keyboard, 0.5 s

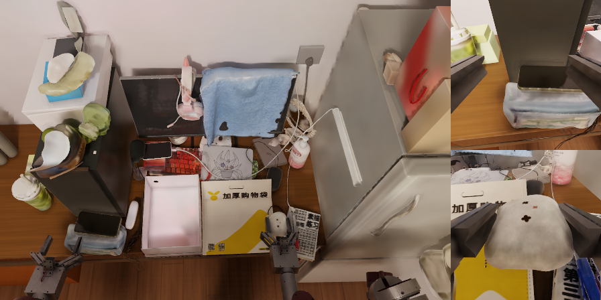R 203 1247 419, -3 33 94, 100 6 2, 61. L -488 1137 324, 2 35 94, 100 5 -4, 83. Camera 1322, 1 87 49, 100 -1 0

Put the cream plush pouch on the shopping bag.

R> a85 f22 w30 k1 q9 x4
